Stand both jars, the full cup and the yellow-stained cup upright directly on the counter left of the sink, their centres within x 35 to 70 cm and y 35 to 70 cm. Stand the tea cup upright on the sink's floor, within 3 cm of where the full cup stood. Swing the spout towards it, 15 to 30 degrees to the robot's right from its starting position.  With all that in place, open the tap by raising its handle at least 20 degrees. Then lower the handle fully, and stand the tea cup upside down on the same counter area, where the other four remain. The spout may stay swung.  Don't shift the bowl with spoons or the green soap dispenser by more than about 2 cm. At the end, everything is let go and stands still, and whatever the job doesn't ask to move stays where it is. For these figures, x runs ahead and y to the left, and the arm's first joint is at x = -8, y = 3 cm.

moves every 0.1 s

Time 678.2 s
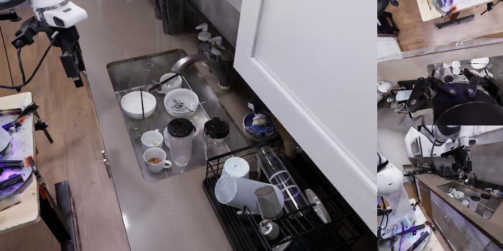C546 R423633421512599491479512597088e297547420

R513507504500497501460
R525515507501493501460
R526514507501493501460
R535518508502492501460
R541519509502490502460
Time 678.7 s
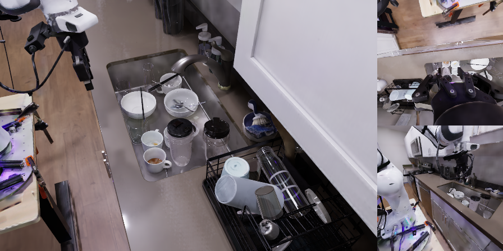C546 R428638424512599491473512596050e304545420

R547521511503489502469
R540517509502491502479
R542518509502491502489
R545518510502490501500
R548520511502488501500
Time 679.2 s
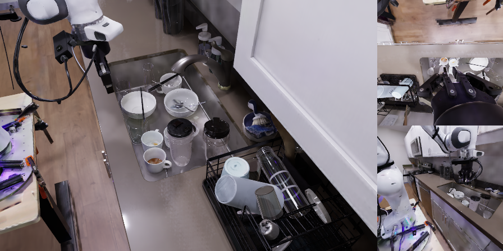C546 R441646427509599494462509592024e320544423

R541516508502490501500
R542518508502490501500
R545519509502490501500
R549521510502489501500
R542517508501491501500
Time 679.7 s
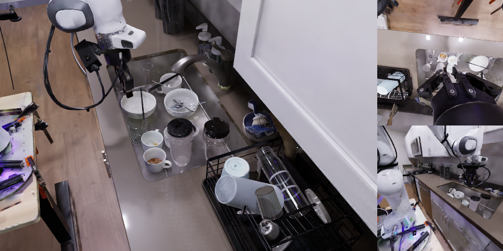C546 R453653431507600497451507587024e336546427

R543519509501490501500
R545520509501489501500
R549522511502488501500
R542518508501491501500
R543520509501490501500
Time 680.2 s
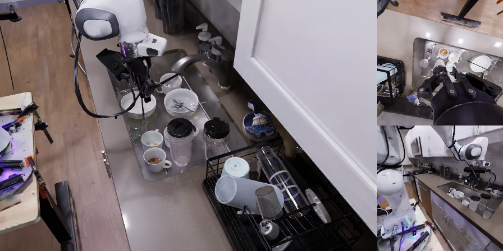C546 R466661434505600498441505581024e351551432

R544522510501489501500
R546524512502488502500
R539519510502491502500
R539522509502491502500
R536522508501490503500
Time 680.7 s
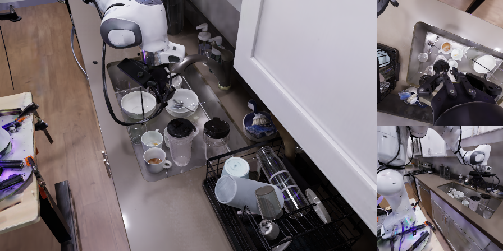C546 R478670438504600498432504573024e364559436

R534520508502490503500
R532518508502491503500
R526514507502493503500
R521512505502494502500
R516510504502495502500
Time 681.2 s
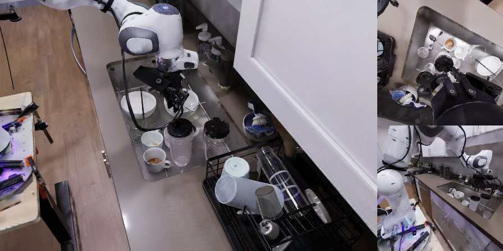C546 R487677440502600498426503567024e374566437

R512509503502496502500
R510508503503496502500
R509507503503496502500
R508506503503496502500
R508506503502496502500
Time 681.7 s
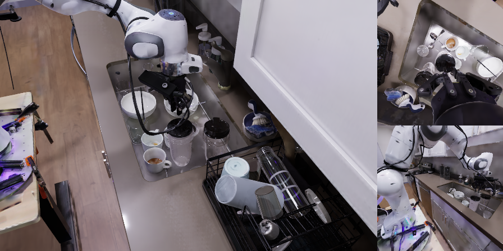C546 R489681440501600498424502565024e377570438

R508505503502497501500
R506503503502497501500
R505500502503498501500
R504498502503498501500
R504497502503499501500
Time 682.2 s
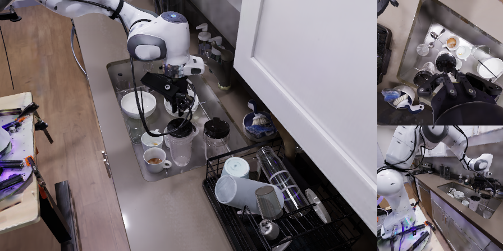C546 R490682441501600498423502564024e379572438

R503497502
R502498502
R502499501
hold
hold
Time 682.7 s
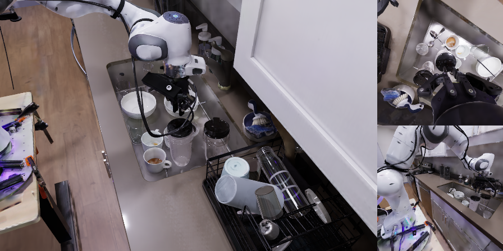C546 R491682441500600500422500563024e379572437

hold
hold
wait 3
R500510500499499500500
R500521500
R500529500499498500500
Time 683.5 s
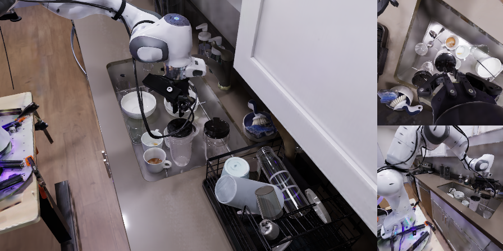C546 R490685441498600500422498562024e380573437

R502532500
R505525499
R506520499500499497500
R506516499500499496500
R506513499500500496500
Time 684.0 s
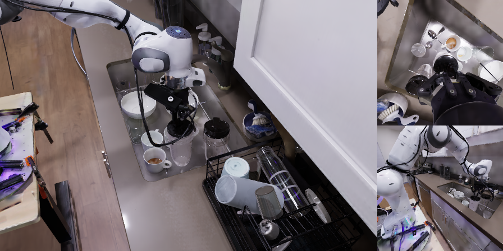C546 R490693441497600499421498561024e383577438

R506510500500500497500
R505509500501500497500
R505509500501500497500
R505510500500500497500
R505511500500500497500
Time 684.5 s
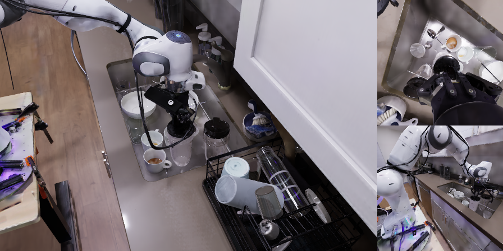C546 R490697441497600500421498561024e384578438

R505510500500500497500
R506508500500500497500
R506505500500500497500
R506504500500500497500
R506504500500500497500
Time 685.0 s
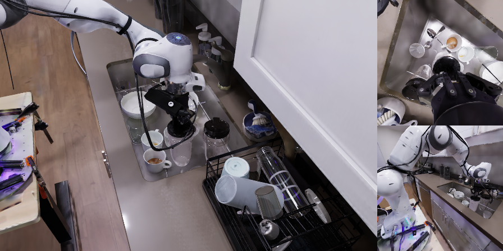C546 R490698441497600500421498561024e384579438

R506504500500500497476
R504504500500500497476
R502505499500500498479
R500506499500500499489
R498505499
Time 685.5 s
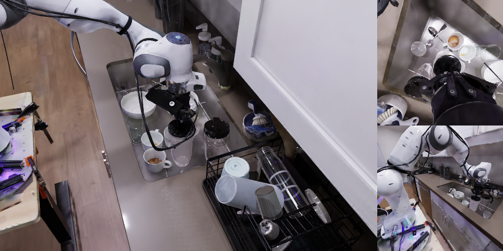C546 R491698441499600500421499561003e384579438

R498505499
R498505499
R498505499
R498505499
R498505499
R498505499
R498505499
R498505499
R498505499
R498505499
R498505499
R498505499
R498505499
R498505499
R498493499
R498481499
R499460497500498499497
R500440494500496500497
R493419498500494500497
R489430499499495501497
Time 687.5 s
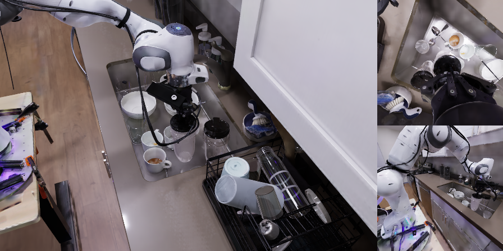C546 R494687441501600501419500559003e382576437

R481425504499495502497
R467433516498494502497
R455436528498493502497
R448446533497493502497
R444455534497494502497
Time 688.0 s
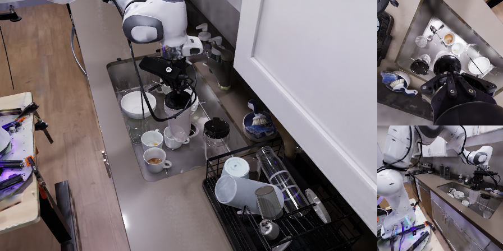C546 R488669450502600503415500552003e373566437

R444463530496495502497
R454472518496498502497
R456475517496499502497
R456475518496499502497
R454474523496499501497
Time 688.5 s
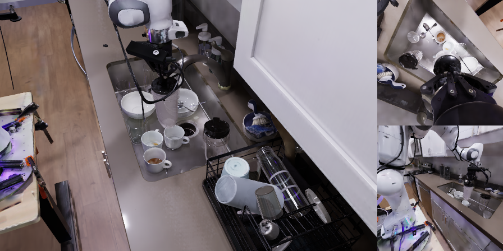C546 R476663462500600503411499547003e364559439

R460475517496500501497
R459475519496500500497
R458475519496499500497
R456476523496499500497
R462478517497500500497
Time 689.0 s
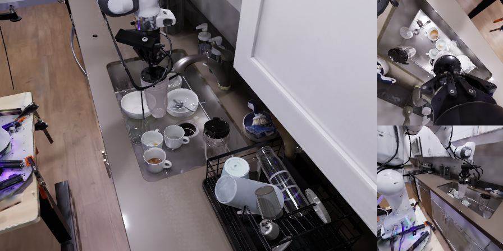C546 R466659474500600503410498543003e357554440

R462478518497499500497
R461478518496499500497
R459477522496499500497
R464479516496500499497
R463479517496500499497
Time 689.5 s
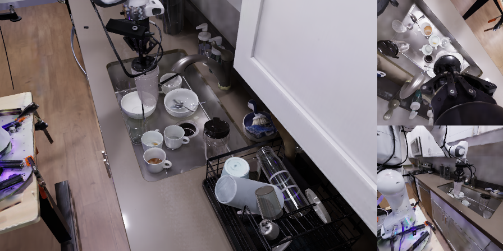C546 R456656486499600503408498538003e351552440

R462479518496499499497
R460479522496499499497
R466480516496500499497
R466480516496500499497
R466480517496499499497
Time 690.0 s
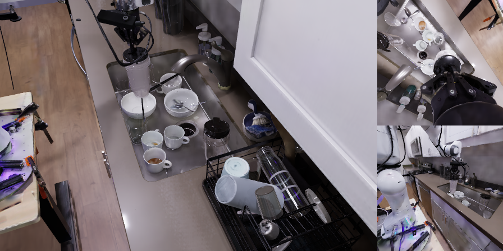C546 R447654497499600504406498534003e346550441

R463480521496499499497
R468481515495500499497
R468481516495499499497
R468481517495499499497
R466480521496499499497
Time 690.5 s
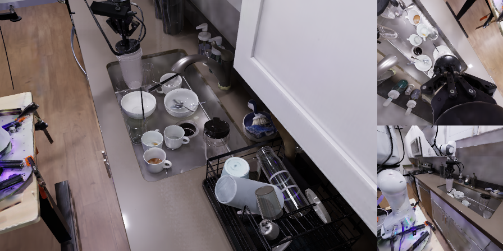C546 R438652510499600504405498530003e343549443

R471481514496500499497
R471481516496500499497
R471481518495500499497
R469480523495499499497
R475481516495500499497
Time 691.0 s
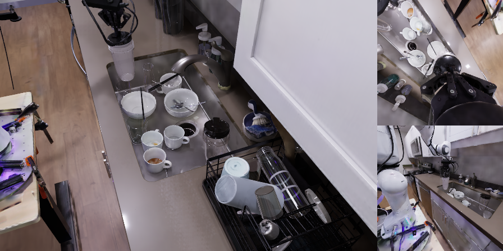C546 R428650522499600504403498525003e341549445

R476480519496500499497
R478480520496499498497
R476480525496499498497
R481481519495500498497
R481483522495500499497
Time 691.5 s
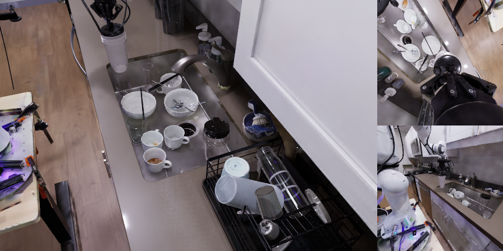C546 R419647533499600504402498521003e340549447

R482484525495499499497
R481485530495499499497
R485487523495500498497
R485487525495500498497
R484487526495500498497
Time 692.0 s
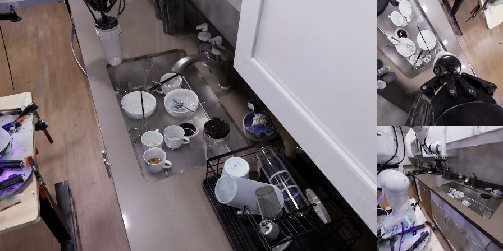C546 R411646545498600504401498516003e341550450

R482486531496499498497
R486486524496500498497
R485487525495500498497
R485487526495499498497
R482486531495499498497
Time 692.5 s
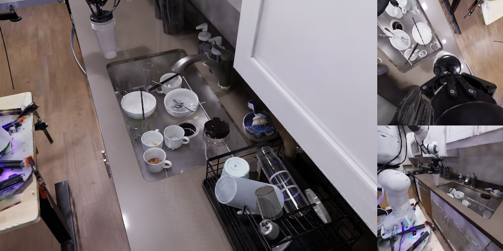C546 R404645558498600504401498512003e342552456

R486487525496500498497
R485487526496500498497
R485488528495500497497
R483487532495499497497
R486488525495500497497
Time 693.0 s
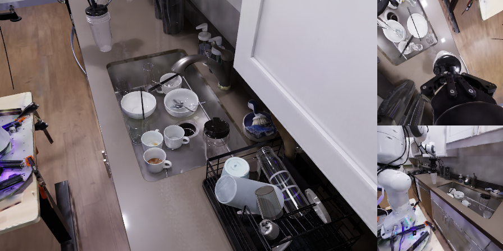C546 R396644571498600503400497507003e344556462

R486489527496500497497
R485489528496500497497
R483488532496499497497
R486488525496500497497
R485489527496500497497
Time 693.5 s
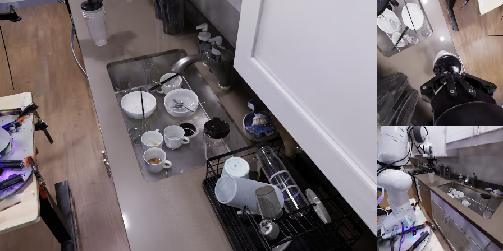C546 R388644583497600503400497502003e346561470

R485490529496500497497
R482490533496499496497
R487490526496500496497
R485491528496500496497
R485492529496500497497
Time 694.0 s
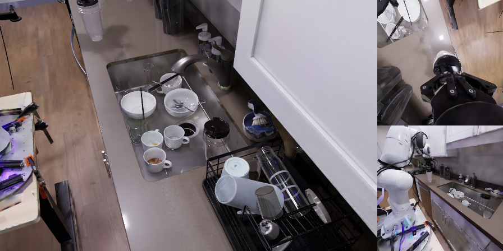C546 R380644595497600503400497497003e346568478

R485492530496500497497
R487492526496501496497
R492499519497501496497
R496503512497502496497
R499504506497502496497
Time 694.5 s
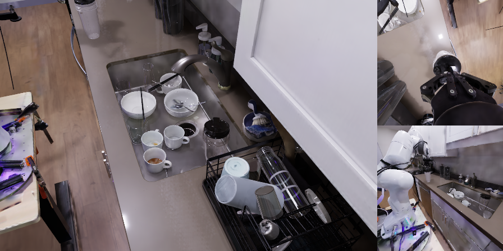C546 R374647604496600502400496494003e346575486

R501501503497503496497
R501499500497503495497
R502498499497503495497
R502498498498503495497
R502501498498503495497
R502504498498503495497
R502505498498503495497
R502505498498503495497
R502505498498503495497
R502505498498503495497
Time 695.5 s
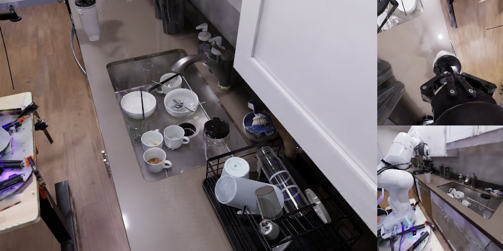C546 R374650605496600502400496494003e347577487

R502505498498503495497
R502505497498502496497
R502505497498502496497
R502505497498502496497
R502505497498502496497
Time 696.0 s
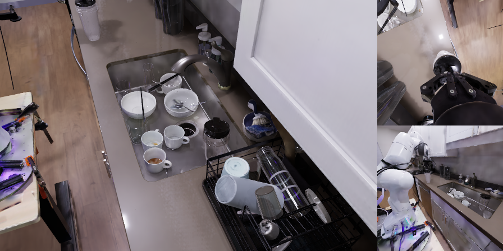C546 R374650605497600502400497495003e346577488

R502505497498502497497
R502505496498501497497
R503505496498501498497
R502505496498501498497
R502505496498501498521
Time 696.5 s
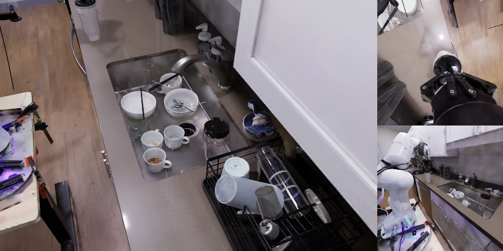C546 R374650605498600501400498495004e346577488

R502505496498501498521
R502505496498501498519
R501505496498501498509
R501505496
R501504497
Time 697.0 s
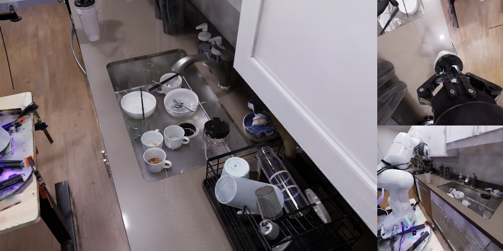C546 R375650605499600501400499495024e346578488

R500504497
R500504497
R500504497
R500504497
R500504497
R500494497
R500484497
R500474497
R500465497
R508465484498503499500
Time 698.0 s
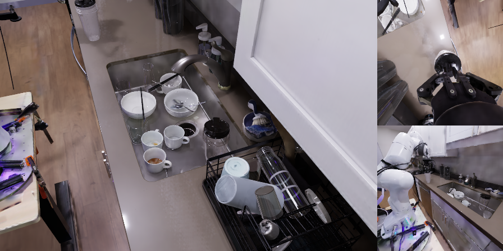C546 R375646606499600502400499496024e346577487

R516470471499505499500
R516477470498505499500
R519483460498506500500
R519487455499507500500
R520489450500508501500
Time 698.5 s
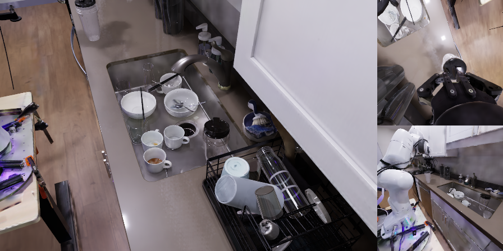C546 R383643598501600501400501502024e347572482

R513489456500507501500
R513490454500507501540
R514491453501507500540
R517492450501508500540
R512491457501507500540
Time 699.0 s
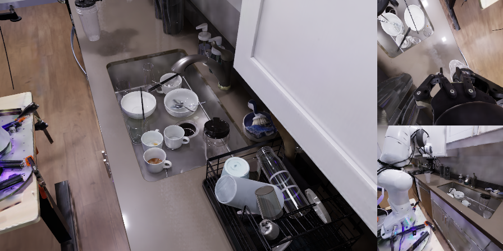C546 R392644585501600501400501510050e348565473

R513491456501507501540
R514492455502507501533
R517493452502507501524
R512492459502506501514
R513492458502505500505
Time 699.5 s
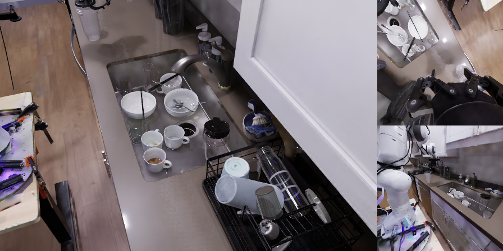C546 R401645573501600501402501519089e347559465

R513492457502505500500
R516493454502506500500
R512492461502504501500
R513492460503504501500
R514492459503505501500
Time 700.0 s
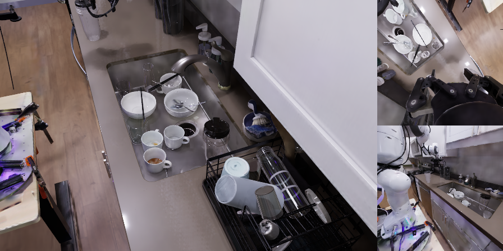C546 R409647560502600501404501528089e346555459

R517493456503505501500
R512492463503504501500
R513492463503504500500
R514493462503504500500
R517494458503505500500
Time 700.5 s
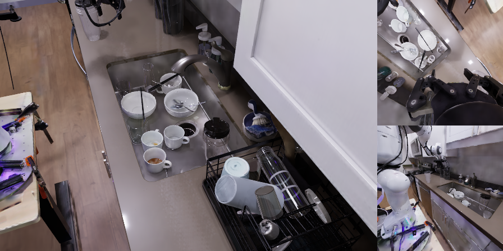C546 R418649548502600502407502536089e345553454

R512492465503504501500
R513493464503504501500
R514493464503504500500
R517494460504505500500
R512493467504504500500
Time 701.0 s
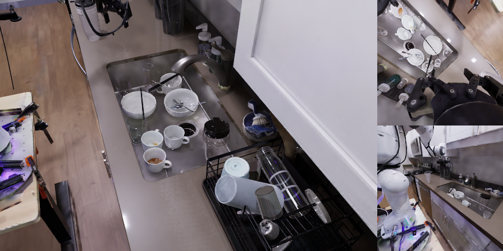C546 R427651535503600502410502543089e345551450

R513493466504504500500
R514494465503505500500
R517495461503505500500
R513494469503504500500
R514494468504504500500
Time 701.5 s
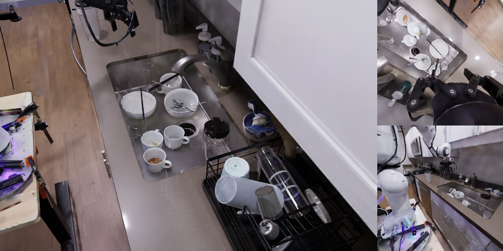C546 R435654523504600503414502551089e345551447

R515495467504505500500
R518495463504505500500
R513494470503504500500
R514494469503504500500
R516496469504505500500
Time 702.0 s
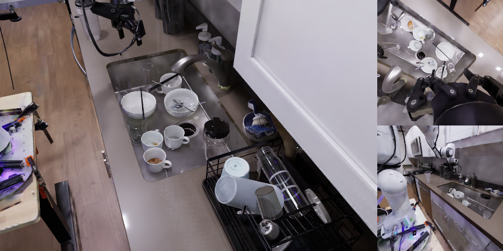C546 R444656511505600503419502558089e347551445

R519497466504505500500
R515497472504504500500
R517498472504504500500
R519500472504505500500
R523502468504506499500
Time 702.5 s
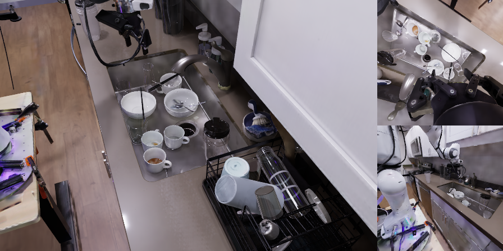C546 R451658499506600504424502565089e348551443

R519501475503504500500
R521502475503504500500
R523502474503504500500
R528503471504505499500
R524500477504504499500
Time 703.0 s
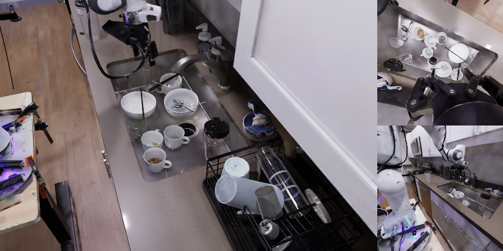C546 R459662486507600504430502571089e352552441

R526500477504505499500
R529501477503505500500
R533502473503506500500
R528500479503504500500
R530501479503504499500
